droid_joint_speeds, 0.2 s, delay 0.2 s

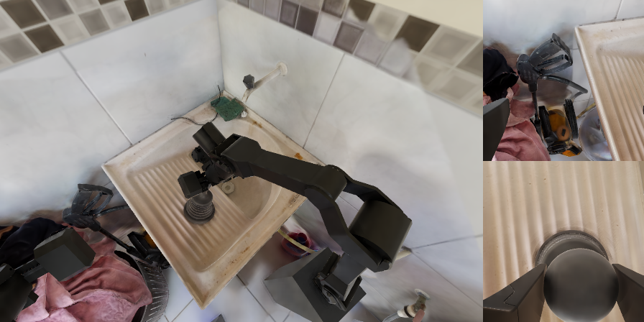R joints 14 104 74 -33 -15 18, 412 -83 89, 37 35 -86, 6 -93 -36, 36. L joints -1 69 74 -45 0 -1, 349 222 287, 77 -1 -64, -1 -100 0, 86. Camera 131 -32 637, 44 -29 -85, -55 -83 0

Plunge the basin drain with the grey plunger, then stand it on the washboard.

[-0.07, -0.04, 0.15, -0.20, -0.03, -0.06, 1.00, 0.00, 0.00, 0.00, 0.00, 0.00, 0.00, 0.00]
